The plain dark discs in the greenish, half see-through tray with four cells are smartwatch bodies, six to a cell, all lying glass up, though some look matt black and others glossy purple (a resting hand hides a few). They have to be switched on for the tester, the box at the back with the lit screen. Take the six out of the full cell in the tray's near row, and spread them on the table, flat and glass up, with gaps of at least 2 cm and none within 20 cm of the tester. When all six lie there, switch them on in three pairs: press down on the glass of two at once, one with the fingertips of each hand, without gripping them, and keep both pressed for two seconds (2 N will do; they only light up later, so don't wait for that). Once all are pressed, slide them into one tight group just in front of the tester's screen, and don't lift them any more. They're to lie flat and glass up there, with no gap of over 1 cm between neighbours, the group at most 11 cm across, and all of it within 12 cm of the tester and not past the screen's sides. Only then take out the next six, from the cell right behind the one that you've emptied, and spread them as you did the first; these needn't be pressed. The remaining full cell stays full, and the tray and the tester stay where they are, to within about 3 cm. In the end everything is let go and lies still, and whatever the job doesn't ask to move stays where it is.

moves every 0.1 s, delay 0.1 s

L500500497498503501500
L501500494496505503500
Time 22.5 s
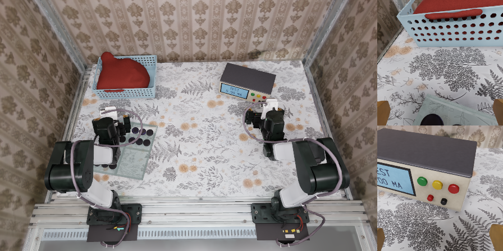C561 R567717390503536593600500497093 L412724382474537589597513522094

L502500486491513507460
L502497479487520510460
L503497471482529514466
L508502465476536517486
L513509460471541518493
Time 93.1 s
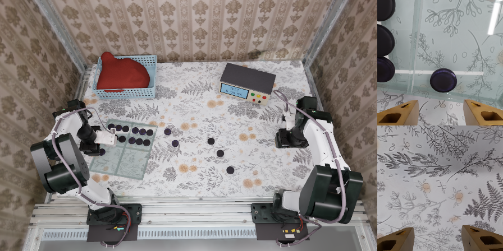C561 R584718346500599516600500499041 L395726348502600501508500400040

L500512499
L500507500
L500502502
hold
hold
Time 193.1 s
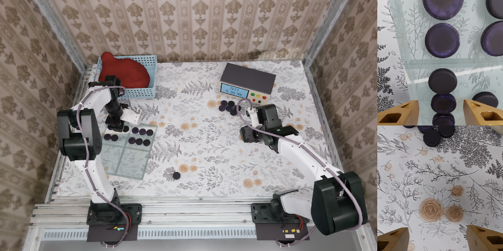C561 R552719363485583554597501526050 L416728377503600499485500401040

L502502501
hold
hold
L502500499
L502500499
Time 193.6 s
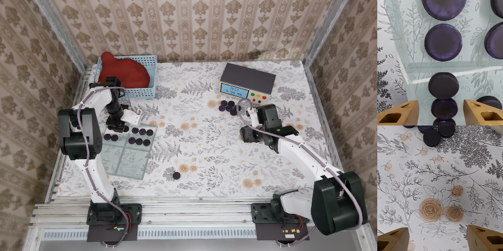C561 R552719363485583554597501526050 L416729377503600499485500401040

L502500499
L502500499
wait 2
L502505498
L502510498
L502514499
L502515502
L502513503
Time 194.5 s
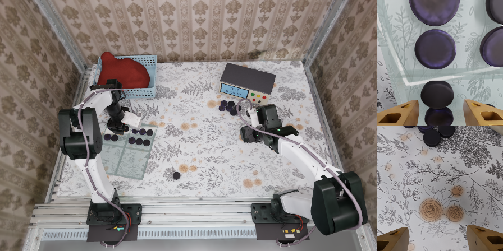C561 R552719363485583554597501526050 L416733375504600498485498401040

L501511504
L501506504501500500478
L501503504501500500478
L501502502500500500488
L500502502500500500490
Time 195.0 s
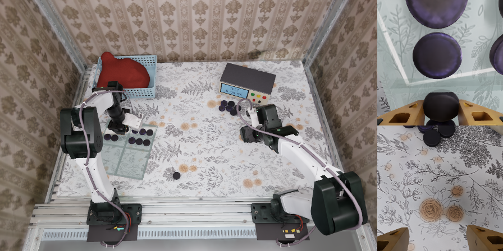C561 R552719363485583554597501526050 L416735376504600499485499401028

L500502501500500500490
L500502501500500500490
L501497502
L500492502
L500481501
L500471501
L500465500
L500464497
L500470494
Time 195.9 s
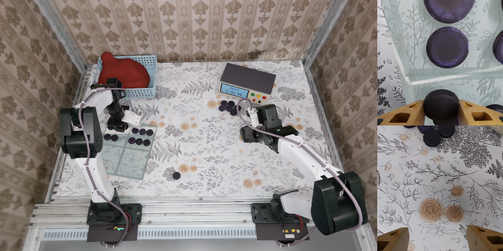C561 R552719363485583554597501526050 L416731378504600499485500401028

L500476493
L500479494
L500479496
L500479497
L500479498
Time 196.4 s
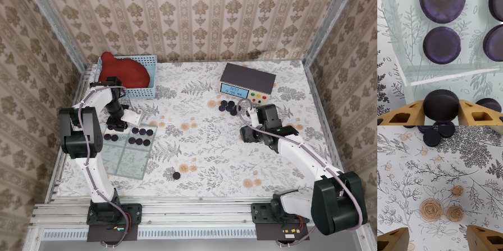C561 R552719363485583554597501526050 L416730376504600497485497401028

L500481499
L500484499
L500490499
L500497499
hold
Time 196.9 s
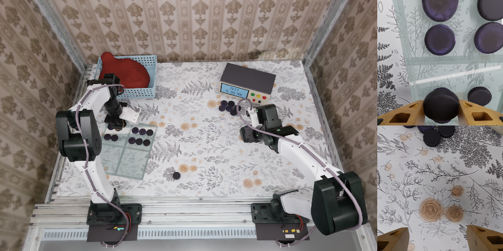C561 R552719363485583554597501526050 L416724376504600499485499401028

L500502501
L500502501
L500502501
L500502501
L500502501
L500502501
L500502501
L500502501
L506502497
L512502493
L529502482
L545501471
L560499462
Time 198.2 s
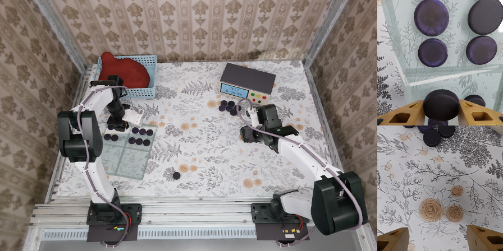C561 R552719363485583554597501526050 L421725372504600496483497402028

L568497460504497500490
L570499458504495500490
L570501458503493500490
L569502458503492500490
L568503458503491500490
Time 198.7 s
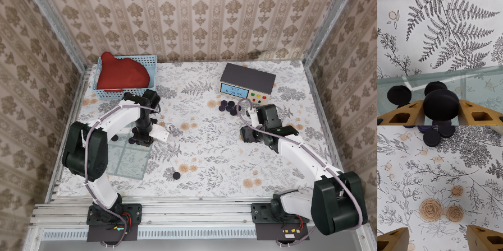C561 R552719363485583554597501526050 L450724354502600496477497403028

L562505461503490500490
L556507466503490499490
L539517477503490499490
L528526487502491499490
L514538497501492500490
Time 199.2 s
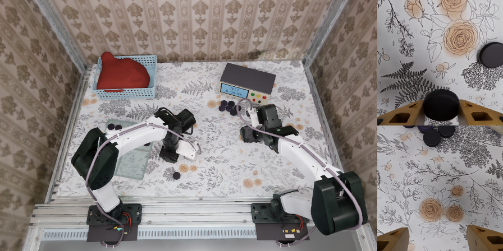C561 R552719363485583554597501526050 L474724338503600498478499403028

L506547500500493501490
L502541502501495501490
L503532504502497500490
L504521505502498499514
L503516504502498499512
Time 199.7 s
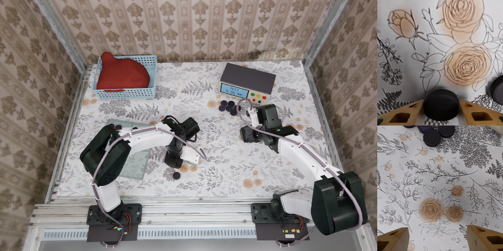C561 R552719363485583554597501526050 L476735337503600499483499401031

L500505501501498501509
L499495500
L497476500
L495458501
L482460506
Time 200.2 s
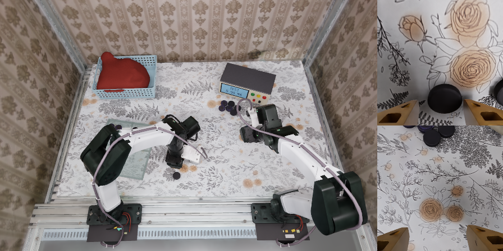C561 R552719363485583554597501526050 L477732338503600499483499401040

L467469509
L442486514499499503500
L426497521498500503500
L416503522498502504500
L415503522498504503500
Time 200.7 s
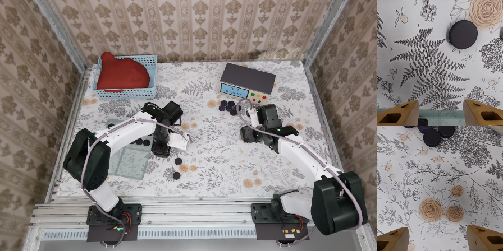C561 R552719363485583554597501526050 L461722346505600501491501400040

L417503523498507502500
L418503522498508502500
L419503521498509502500
L421503522498509501500
L430503523498509501500
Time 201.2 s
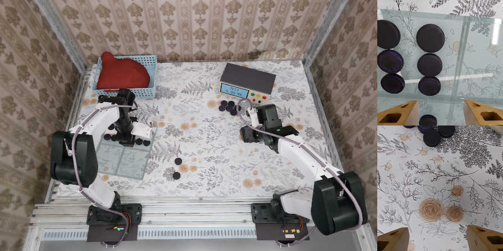C561 R552719363485583554597501526050 L423721358504600502495502400040

L438506522497509501500
L459511512496509501500
L474514505495508500500
L488520499495507500500
L494524499496505500500
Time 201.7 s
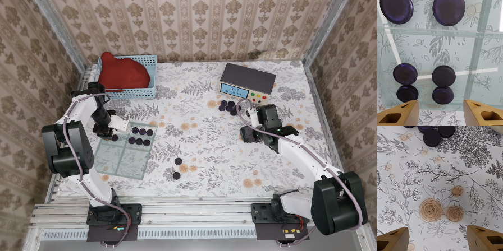C561 R552719363485583554597501526050 L407723365503600502491502400040

L496523500498503500500
L496523500
L497520499
L497518499
L497516499
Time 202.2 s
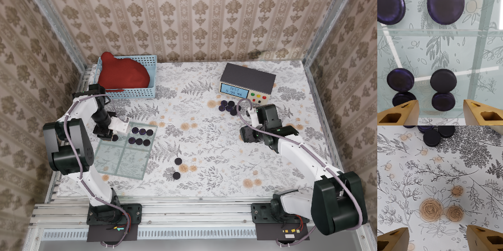C561 R552719363485583554597501526050 L406726366504600501488501401040

L497515498
L497515497497501500500
L497515497497501500500
L497513497
L498507498
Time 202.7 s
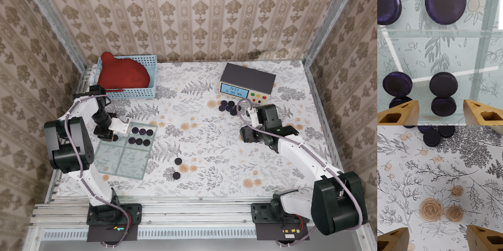C561 R552719363485583554597501526050 L406728365504600499488500401040

L498502500
hold
hold
hold
hold
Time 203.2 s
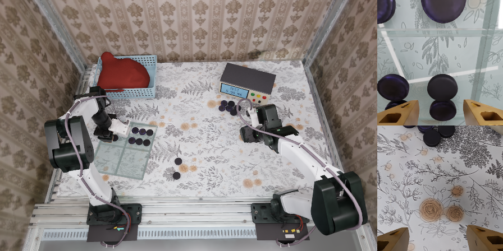C561 R552719363485583554597501526050 L406730365504600499487500401040

L500505499
L500511499
L500515499
L500516501
L500513502
L500510503
L500506503501500501478
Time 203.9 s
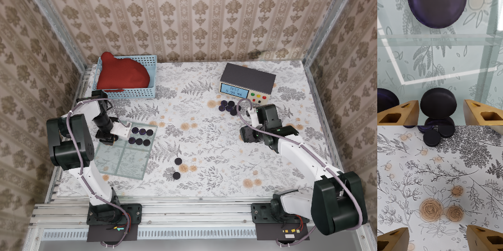C561 R552719363485583554597501526050 L406735365504600498487499401040

L500504502501500501478
L500502500500500500488
L500502499499500500490
L500502499499500500490
L500502499499500500491
L500497499
L500492499
L500481499
L500471499
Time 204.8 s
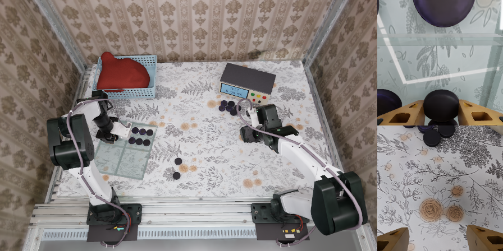C561 R552719363485583554597501526050 L406735365504600499487500401028

L500465500
L500462499
L501469497
L501474495
L501477496
